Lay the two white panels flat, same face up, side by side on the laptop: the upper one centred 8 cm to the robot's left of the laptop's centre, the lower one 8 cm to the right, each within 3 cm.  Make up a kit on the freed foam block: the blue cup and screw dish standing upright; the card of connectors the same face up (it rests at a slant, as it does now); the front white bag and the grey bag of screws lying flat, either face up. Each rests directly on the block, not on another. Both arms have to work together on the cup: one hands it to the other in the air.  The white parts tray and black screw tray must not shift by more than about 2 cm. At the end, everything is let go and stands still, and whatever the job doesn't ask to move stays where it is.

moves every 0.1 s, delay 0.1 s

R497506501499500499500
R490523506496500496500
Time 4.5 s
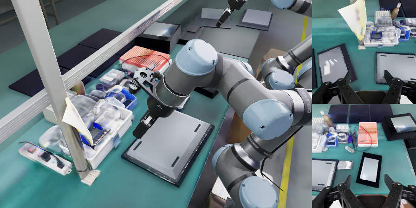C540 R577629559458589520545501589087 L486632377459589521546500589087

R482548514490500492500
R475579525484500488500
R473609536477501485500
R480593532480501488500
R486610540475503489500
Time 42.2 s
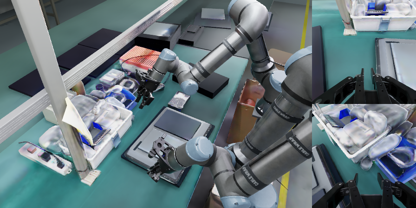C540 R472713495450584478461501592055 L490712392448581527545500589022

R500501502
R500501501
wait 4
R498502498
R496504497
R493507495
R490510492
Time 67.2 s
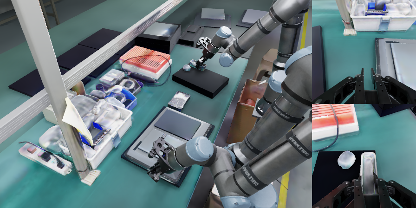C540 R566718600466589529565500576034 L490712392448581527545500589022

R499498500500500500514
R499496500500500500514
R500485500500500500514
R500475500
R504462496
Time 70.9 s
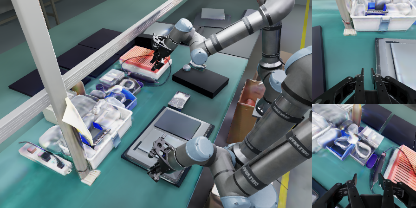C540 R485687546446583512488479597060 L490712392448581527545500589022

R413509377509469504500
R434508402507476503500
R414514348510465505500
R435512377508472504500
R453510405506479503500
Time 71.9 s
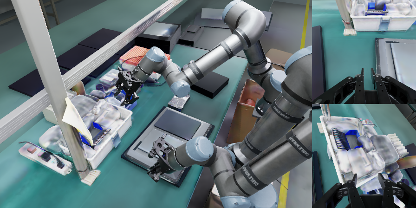C540 R447694477438578492442462572060 L490712392448581527545500589022

R481515402505481504500
R484517398505481504500
R489514415505484504500
R493511438503489503500
R496507460502493502500
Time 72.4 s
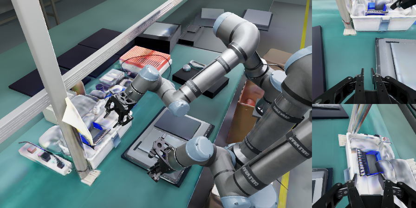C540 R441699446438576483430455556060 L490712392448581527545500589022

R498504478501496501500
R499502489
R499501495
R499500498
R500500499
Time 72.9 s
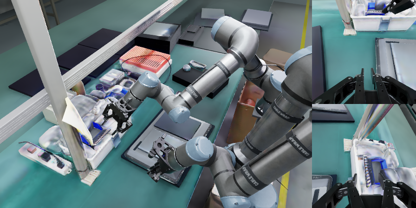C540 R441700438438576481428454552060 L490712392448581527545500589022

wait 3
R498502503498499496500
R496504506497499493500
R493507509495498488500
R490509513493498484500
R489510514492497482500
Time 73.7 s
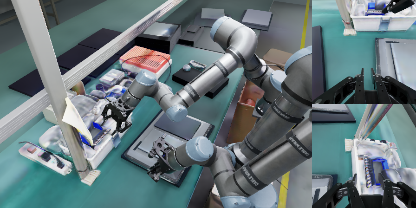C540 R440701438442579479425459552060 L490712392448581527545500589022

R488510514491497480500
R487510513490496478500
R485510511489496477500
R485510509489496477500
R485510507489496477500
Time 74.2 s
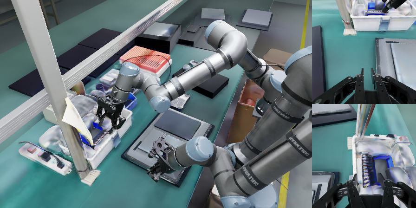C540 R436704441461587469417480552060 L490712392448581527545500589022

R488512504493497482500
R490513501496498486500
R493516499500499491500
R495517498502500494500
R496519498504500495500
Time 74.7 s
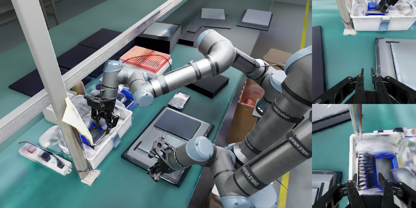C540 R432708442477590463413499550060 L490712392448581527545500589022

R497520498505500496500
R498520498505500496500
R499519498505500497500
R499516499504500498500
R499513499503500498500
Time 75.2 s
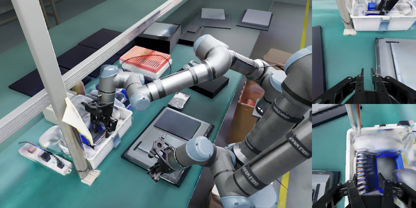C540 R432714441481592467413500550060 L490712392448581527545500589022

R500509500
R500506500
R500503500501500500460
R500502500501500500460
R500501500500500500460
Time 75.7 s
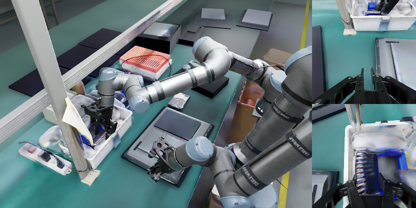C540 R432716441483593469413500550060 L490712392448581527545500589022

hold
R500501500500500500460
R500501500500500500460
R500500500500500500460
hold
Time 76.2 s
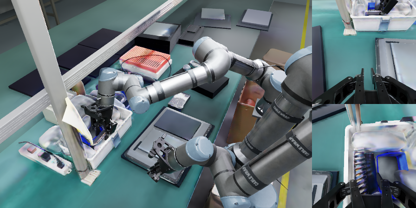C540 R431716441482593469413500550050 L490712392448581527545500589022

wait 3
R500494500
R500488500
R500481500501500502490
R500474500502500504490
R500473499506500511490
R502476499509500517490
R503479498511501523490
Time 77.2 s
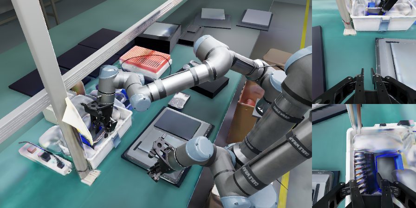C540 R432712441480593471413496550050 L490712392448581527545500589022

R505480498513501527490
R515474497513503529490
R524467497513505530490
R532461496511507528490
R537457496509508526490
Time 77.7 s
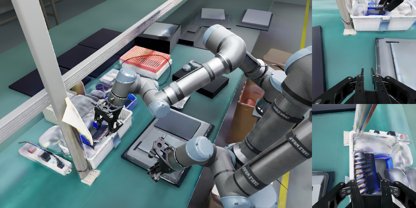C540 R434706440455588483419467549050 L490712392448581527545500589022

R530465497506506519490
R521475498504505513490
R513484499502503507490
R506491500501502504490
R503494500
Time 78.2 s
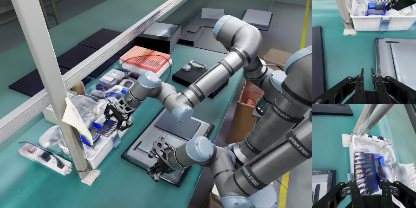C540 R442698440439579492430450550050 L490712392448581527545500589022

R501495500
R500496500
R500497500
hold
hold
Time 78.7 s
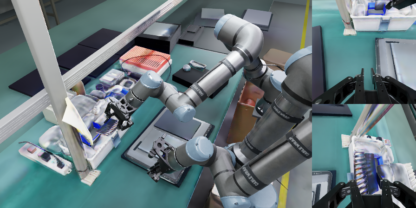C540 R443696440437577493431449551050 L490712392448581527545500589022

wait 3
R501501509499501499490
R505500533497507498490
R512499570494516496490
R526498613490527494490
R524499600491524495490
